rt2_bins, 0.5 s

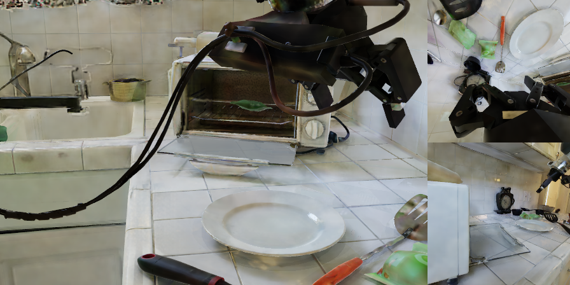R 563 -254 206, 57 12 -82, -20 98 0, 88. Camera 172 -631 330, 45 85 -29, 88 -47 0

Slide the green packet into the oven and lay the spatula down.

0 128 128 128 128 128 128 1
